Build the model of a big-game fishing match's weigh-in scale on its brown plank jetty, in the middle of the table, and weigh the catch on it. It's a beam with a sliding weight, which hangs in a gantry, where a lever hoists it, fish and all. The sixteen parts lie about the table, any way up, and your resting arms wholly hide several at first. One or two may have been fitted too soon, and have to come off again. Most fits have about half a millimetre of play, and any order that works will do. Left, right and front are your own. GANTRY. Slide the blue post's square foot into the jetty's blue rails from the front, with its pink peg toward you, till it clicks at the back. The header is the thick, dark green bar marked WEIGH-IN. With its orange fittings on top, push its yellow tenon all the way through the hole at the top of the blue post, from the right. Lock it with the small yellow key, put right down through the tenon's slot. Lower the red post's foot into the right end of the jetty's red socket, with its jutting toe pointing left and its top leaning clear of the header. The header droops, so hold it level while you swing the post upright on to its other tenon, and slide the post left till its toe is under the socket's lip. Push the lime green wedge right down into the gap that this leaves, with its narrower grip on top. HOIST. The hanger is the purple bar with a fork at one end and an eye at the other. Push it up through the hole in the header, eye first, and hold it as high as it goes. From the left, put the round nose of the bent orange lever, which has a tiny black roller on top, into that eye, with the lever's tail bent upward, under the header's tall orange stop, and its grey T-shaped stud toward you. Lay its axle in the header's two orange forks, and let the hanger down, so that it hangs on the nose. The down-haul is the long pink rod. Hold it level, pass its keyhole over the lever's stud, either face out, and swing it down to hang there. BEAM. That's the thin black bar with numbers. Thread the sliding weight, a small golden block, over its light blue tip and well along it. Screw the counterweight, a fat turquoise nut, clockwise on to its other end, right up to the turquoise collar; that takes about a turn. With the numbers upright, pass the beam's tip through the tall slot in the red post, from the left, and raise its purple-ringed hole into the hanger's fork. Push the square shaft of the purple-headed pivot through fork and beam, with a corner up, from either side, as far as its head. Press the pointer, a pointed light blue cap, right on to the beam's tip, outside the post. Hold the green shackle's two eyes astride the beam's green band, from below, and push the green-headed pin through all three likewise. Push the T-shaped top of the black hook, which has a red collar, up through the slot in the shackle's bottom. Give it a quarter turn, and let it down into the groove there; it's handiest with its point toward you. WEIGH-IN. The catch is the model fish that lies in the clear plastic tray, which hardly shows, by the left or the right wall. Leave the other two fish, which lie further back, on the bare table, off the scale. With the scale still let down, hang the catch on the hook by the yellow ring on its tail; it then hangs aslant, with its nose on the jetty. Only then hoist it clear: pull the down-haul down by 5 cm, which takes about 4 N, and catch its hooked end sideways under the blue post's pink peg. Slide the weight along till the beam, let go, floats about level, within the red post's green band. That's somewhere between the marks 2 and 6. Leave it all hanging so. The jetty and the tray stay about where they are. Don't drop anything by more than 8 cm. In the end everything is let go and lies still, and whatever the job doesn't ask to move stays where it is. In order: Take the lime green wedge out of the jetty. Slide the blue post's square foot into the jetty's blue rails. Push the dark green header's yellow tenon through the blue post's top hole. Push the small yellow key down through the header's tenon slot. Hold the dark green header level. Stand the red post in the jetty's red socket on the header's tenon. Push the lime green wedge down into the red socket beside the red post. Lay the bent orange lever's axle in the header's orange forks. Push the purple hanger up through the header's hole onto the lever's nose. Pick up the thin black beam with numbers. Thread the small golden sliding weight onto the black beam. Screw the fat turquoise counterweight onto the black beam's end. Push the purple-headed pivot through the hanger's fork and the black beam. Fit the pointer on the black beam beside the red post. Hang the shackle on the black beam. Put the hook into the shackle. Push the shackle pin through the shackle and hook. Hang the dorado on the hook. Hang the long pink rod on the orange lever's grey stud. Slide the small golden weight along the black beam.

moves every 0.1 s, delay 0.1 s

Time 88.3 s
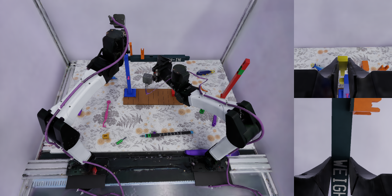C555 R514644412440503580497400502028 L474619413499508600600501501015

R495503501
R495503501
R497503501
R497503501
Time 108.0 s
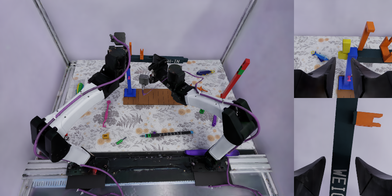C555 R510646413439505579496400504053 L474632403496512599600500504027

R503493499
R502493499
R501493498
R500494498
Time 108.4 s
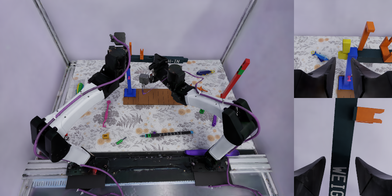C555 R511645413440505580496400503053 L474632403496512599600500504027

R500496499
hold
hold
R499502500
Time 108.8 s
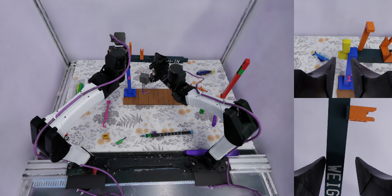C555 R511644413440503580497400502053 L474632403496512599600500504027

R499502500
R499503500
R499502500
R499503500
R499503500
R500502500
R499502500
R499503500
R500502500
R500502500
R499502500
R499502500
R500502500
R500502500
R508502488 L507503498501500493527
R517502476 L514505497502499486527
R517502475 L514505497501499486519
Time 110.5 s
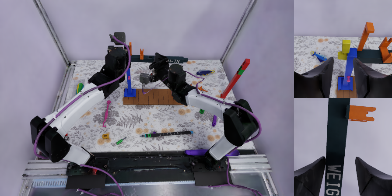C555 R513645411440504580497400502053 L475632403497511599600497504053

R521498470 L513505497501498484500
R522499469501499501500 L511503498502497483500
R527508464 L511505499502496482500
R520509473 L508506499501497486500
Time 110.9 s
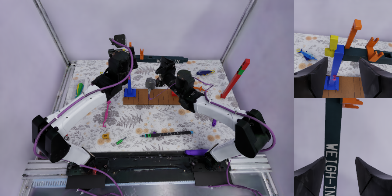C555 R520642401440501580499400500053 L480633402498509600598482504054

R525510480498501502500 L510504498501497485500
R529518485496503504500 L511505498501497484500
R536528485493504505500 L513507497501497482500
R540524493492506511500 L515509498500498481500
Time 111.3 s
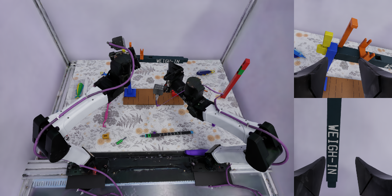C555 R530645395442500582501400500053 L484633401498507600595468504054

R540518502492507515500 L516509499500497480500
R535519508491506515500 L514509500500497481500
R534523509490506516500 L516511500500497480500
R534523507490506518500 L517513501500497480500
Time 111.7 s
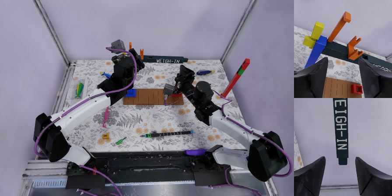C555 R543648397450499587512401506053 L489634400499506600587451504054

R531519505492505518500 L515511501500497481500
R533518503493506519500 L517512502500497480500
R534518502493506520500 L518512502500497479500
R531517501494506518500 L516511503500497481500
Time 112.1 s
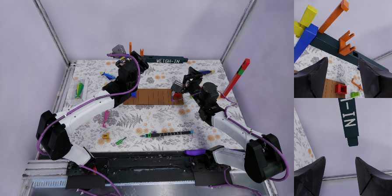C555 R555653400458499591528405511053 L494635400498504600576435504054

R532518500494506519500 L517512502500498481500
R533519498494506520500 L516513502500498480500
R530518498495505518500 L514512501500498482500
R532518496495506520500 L516512500500498481500
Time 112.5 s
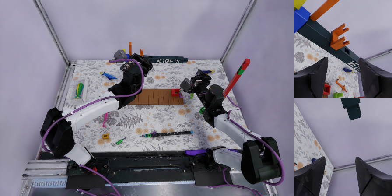C555 R568658400468498595544411513053 L500637400498503600562422503054

R532518494496506521500 L517512500500498480500
R527517494496505519500 L514511500500498482500
R530518491497506520500 L514513500499498481500
R529518489497506522500 L515514499499498479500
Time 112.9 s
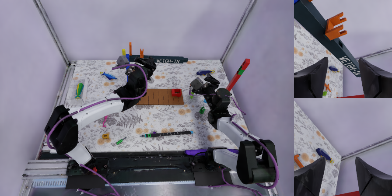C555 R578662400477496597559420511053 L505639400499501600547412502054

R523517490498504519500 L512513499499498482500
R526519490498506520500 L514515498499499481500
R527520491498506521500 L514515497499499479500
R521520493497505518500 L511512498499499483500
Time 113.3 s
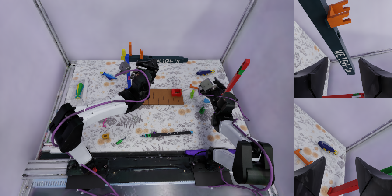C555 R588666397485494599572431507053 L509640399499500600529404501054

R525524495496507520500 L511514498499498482500
R525528497496507521500 L512514498499498480500
R521528497496506518500 L509514499499498484500
R525532498495507519500 L507514509499499488500
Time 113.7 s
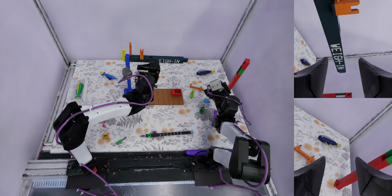C555 R598672396495496600583444502053 L514642398499499600510400500054

R525530500496508520500 L504512519499499492500
R520525500497506518500 L502509519499499494500
R523530501496508519500 L500505516499499497500
R524531503496509520500 L500498509
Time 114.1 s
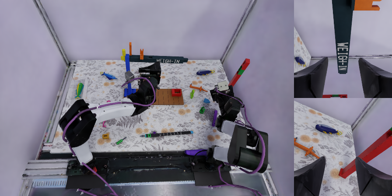C555 R605678396503500600590457497053 L514647401497501600504400501054

R521528503496508517500 L502493505
R524532504496509518500 L502494505
R524527505498510518500 L502494505
R524523506499510516500 L502497504
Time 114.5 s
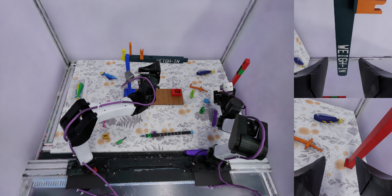C555 R611689397510508599596472492053 L515645402497500600502400500054

R526525505499512516500 L501501503
R528522505501513515500 L501506502
R527520505501512514500 L501506501
R526522503501512514500 L501505501
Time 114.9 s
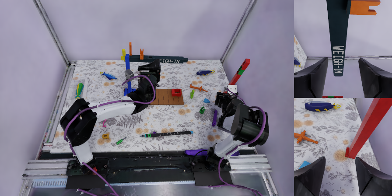C555 R618700398519516597598486484053 L515644402498499600501400500054

R523517502502511512500 L500503500
R521515503503511511500
R519514502502510510500
R514508503502508507500
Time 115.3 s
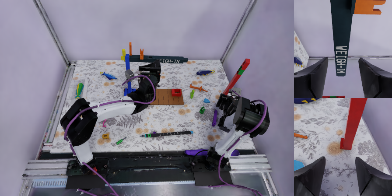C555 R624707397525520595597496475053 L515645402498501600503400501054

R512503506503506504500
R511502509502504502500
R510503511502504502500
R510503511501503502500
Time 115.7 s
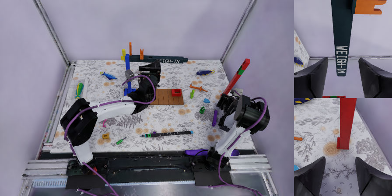C555 R626708399527520594596499473053 L515645402498501600503400501054

R509503510501503502500
R509503510501503502500
R507504509500503502500
R506505506500503502500
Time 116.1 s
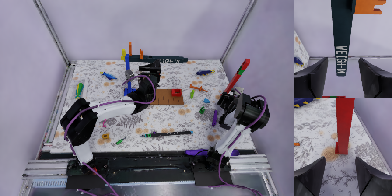C555 R627708402528519594596500472053 L515645402498501600503400501054

R505504503500503501500
R504505501499503501500
R504504501
R504503501
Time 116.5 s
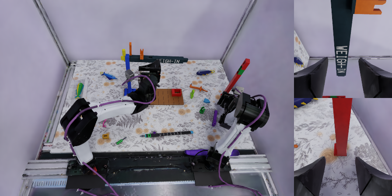C555 R628708402529519594596500471053 L515645402498501600503400501054

R503503501
R501503501
hold
hold
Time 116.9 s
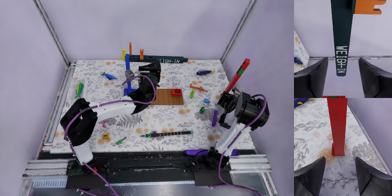C555 R629709402531520593595501469053 L515645402498501600503400501054

hold
hold
hold
hold
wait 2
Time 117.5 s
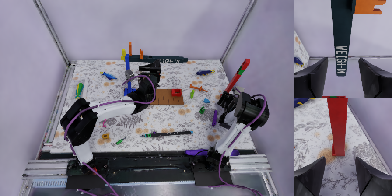C555 R629709403531519593595501469053 L515645402498501600503400501054

hold
L500500508
L500500515500499501500
L500501515
L501507517
L503513516498501504500
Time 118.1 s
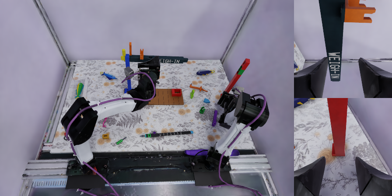C555 R629709403531519593595501469053 L513642406495499600500400499054

L504513516498501504500
L505512512498502504500
L505512510498502504500
L505511509498502504500
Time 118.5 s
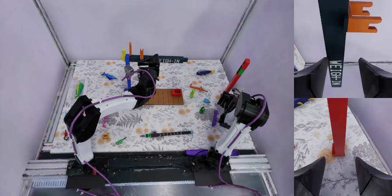C555 R629709403531519593595501469053 L513643410494499600501400499054

L505511511498502504500
L504512512498502504500
L504512512498502504500
L505512509498502504500
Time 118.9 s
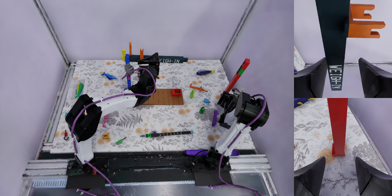C555 R629709403531519593595501469053 L513643412494499600501400499054

L505511506498502504500
L506511503498502504500
L505511503498502504500
L505510503499502504500
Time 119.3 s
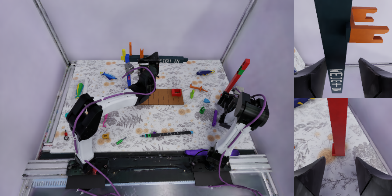C555 R629709403531519593595501469053 L513643413494499600501400499054

L505511502498502504500
L504510502499502504500
L502506501
L500503501
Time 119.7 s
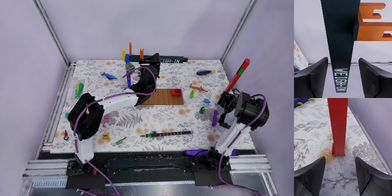C555 R629709403531519593595501469053 L514645414496500600505400500054

hold
L499501500500500500460
L500501499500500499460
L500501499500500499460
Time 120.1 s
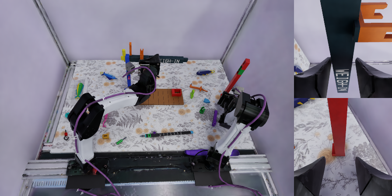C555 R629709403531519593595501469053 L514646414496500600506400501028

L500500499500499499473
L500500499500499499473
L500500499500500499473
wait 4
L501499499
L502499498500500498490
L504498498500501497490
L505497497500501497490
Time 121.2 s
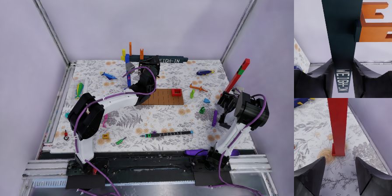C555 R629709403531519593595501469053 L514646414496500600505400501028

L506497497500501497490
L507496497500501496490
L506496498500501496490
L505496498500501496490
L505496498500501496490
L505496498500501496490
L505496498500501496490
L505496498500501496490
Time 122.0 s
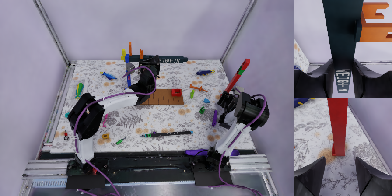C555 R629709403531519593595501469053 L514645414496500600504400501028

L505497498500501497490
L505498498
L505499498
L504501499
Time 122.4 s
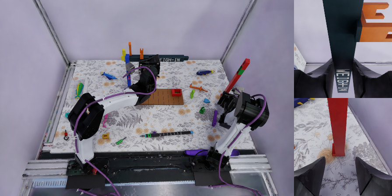C555 R629709403531519593595501469053 L514644414496500600501400500028

L504501499
L504501499
L504501499
L504501499
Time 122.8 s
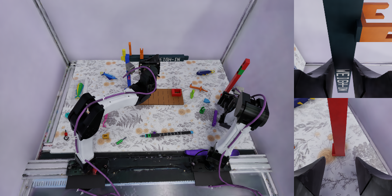C555 R629709403531519593595501469053 L514644414495500600501400500028

L504501498
L503501498
L503501498
L503501498
L503501498
L503501498
L503501499
L503501499
L503501499
L503501499
R498499494 L502501499
R495498490 L503501499
R493497486500499500500 L502501499
R494496487 L502501499
R497495494 L502501499
R500496501 L502501499
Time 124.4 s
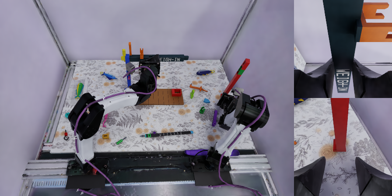C555 R627709401530520593595501469053 L515644414495500600501400500028

R501499504 L502501499
R503499506 L502501499
R504500509 L503501499
R503501508 L503501499
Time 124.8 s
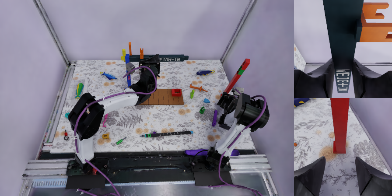C555 R628708402530519593595501469053 L515644414495500600501400500028

R501503505 L502501499
R500503502 L502501499
R499502501 L503501499
R500502501 L503501499
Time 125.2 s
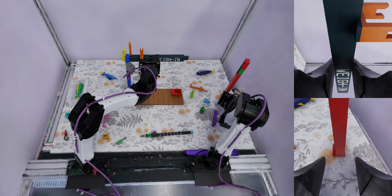C555 R629709403530519593595501469053 L515644414495500600501400500028

R500502501 L502501499
R500502501 L502501499
L502501499
L502501499
L502501499
L502501499
R502500507 L502501499
R504502513 L502501499
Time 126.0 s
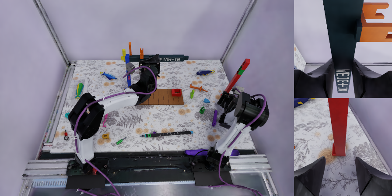C555 R629709403530519593595501469053 L515644414495500600501400500028

R505503517 L502501499
R504505515 L503501499
R504505511 L502501499
R503504506 L502501499
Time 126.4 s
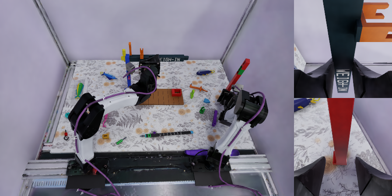C555 R630710409529519594596501471053 L515644414495500600501400500028

R503503505 L503501499
R503503505 L502501499
R504504507 L502500499
R505504507499501501500 L502501499
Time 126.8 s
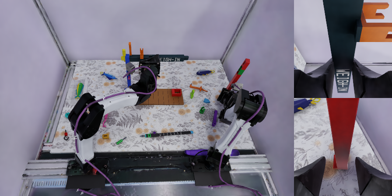C555 R630710411528518594596501471053 L515644414495500600501400500028

R504504505 L502501499
R503503502 L502501499
R502502500 L502501499
R501503499 L502501499
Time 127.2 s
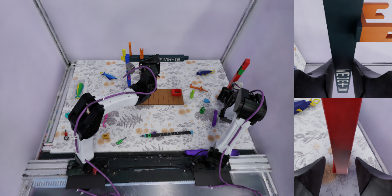C555 R631710413528519594596501471053 L515644414495500600501400500028

R501502499 L502501499
R502502499 L502501499
R502501499 L502500499
L502501499
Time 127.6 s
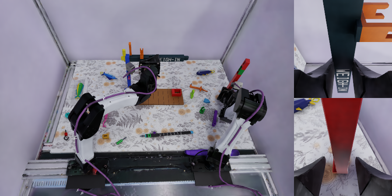C555 R631711413528520594596501471053 L515644414495500600501400500028

L503501499
R501500500500500500460 L502500499
R501499500500500500460 L502500499
R501499500500500500460 L502501499
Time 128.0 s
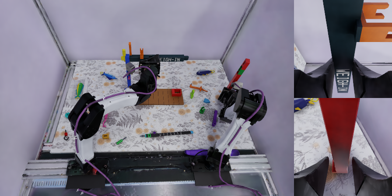C555 R631711413529520594595501470020 L515644414495500600501400500028

R500500500500500500481 L502501499
R500500500500500500481 L502501499
R500500500500500500481 L502500499
L502500499
L502501499
L502501499
L502501499
L502500499
L502500499
L502501499
L503501499
R496485502 L502501499
R492471503500499500490 L502500499
